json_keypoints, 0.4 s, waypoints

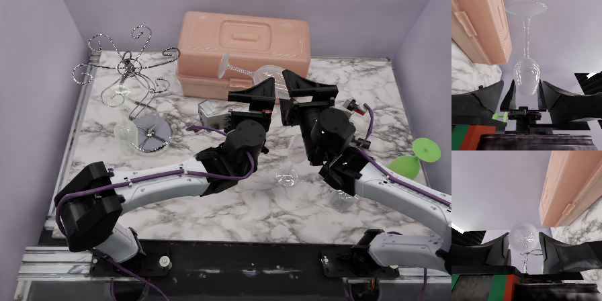R 346 -82 330, 100 9 -1, -1 -2 -100, 67. L 319 -26 322, 100 -9 -1, 1 0 100, 91. Camera -170 86 936, 49 -3 -87, 0 -100 3
{"right": {"points": [226.2, -92.7, 331.2, 346.0, -81.6, 373.6, 345.4, -83.0, 287.0]}, "left": {"points": [199.1, -14.6, 324.1, 319.4, -26.0, 378.0, 317.8, -25.8, 266.8]}}

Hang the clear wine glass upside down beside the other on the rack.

{"right": {"points": [226.5, -92.4, 330.6, 346.2, -81.6, 352.4, 345.8, -82.4, 306.4]}, "left": {"points": [235.4, -25.6, 329.7, 354.7, -35.0, 386.1, 355.3, -36.1, 274.7]}}
